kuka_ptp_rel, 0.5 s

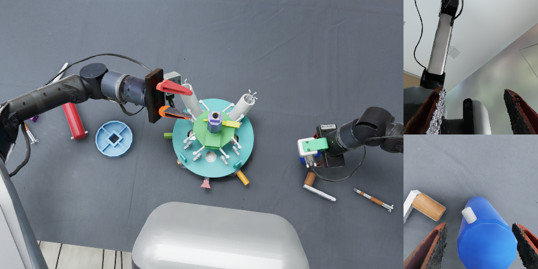R joints 23 128 -71 -6 -70 -47, 400 -260 68, -6 25 -97, 97 23 0, 55. L joints -22 139 -88 -101 60 -11, 407 81 326, -26 -92 28, 64 5 77, 51. Camera 159 23 1027, 26 3 -96, 10 -99 0

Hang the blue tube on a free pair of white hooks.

R: PTP_REL {A1 -0.95, A2 0.45, A3 -0.58, A4 -0.77, A5 0.52, A6 -0.05}
R: GRIP(56.0)
L: GRIP(52.0)
